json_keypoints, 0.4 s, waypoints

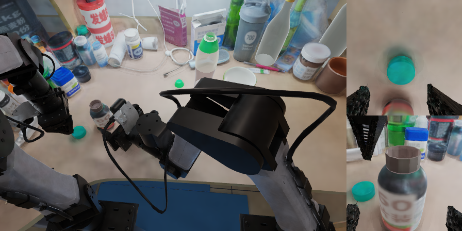R 249 233 65, 47 87 -13, 88 -48 0, 83. L 223 355 70, -2 -1 -100, 86 52 -2, 57. Camera -45 7 557, 54 8 -84, 9 -100 -4
{"right": {"points": [192.2, 127.9, 80.4, 203.5, 257.0, 64.7, 294.1, 208.0, 64.5]}, "left": {"points": [225.5, 355.8, 190.3, 256.3, 375.1, 69.7, 190.4, 335.2, 71.0]}}

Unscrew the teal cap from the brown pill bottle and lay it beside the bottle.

{"right": {"points": [184.5, 112.7, 96.6, 195.2, 241.7, 77.8, 286.4, 192.3, 77.2]}, "left": {"points": [221.8, 358.6, 218.4, 255.7, 378.7, 98.6, 188.9, 339.8, 98.1]}}
